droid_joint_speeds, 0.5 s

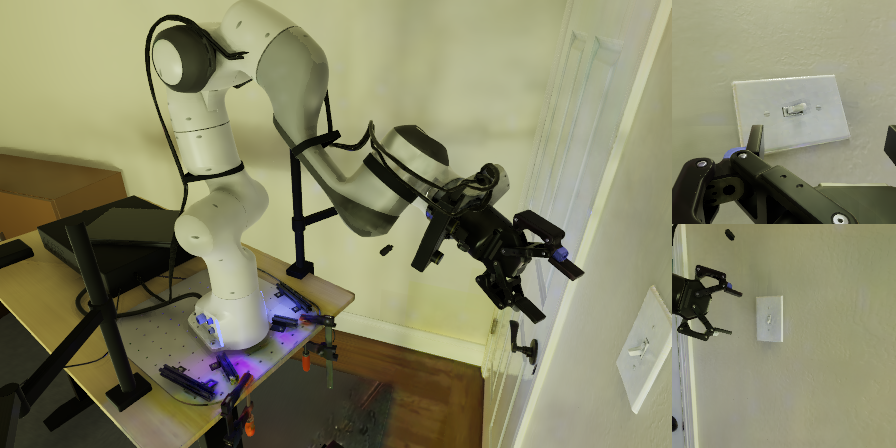R joints 15 -9 -10 -130 -116 151 36, 654 16 407, 89 -34 -29, -27 10 -96, 83. Camera 667 -485 734, -53 71 -46, 80 60 0

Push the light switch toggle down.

done
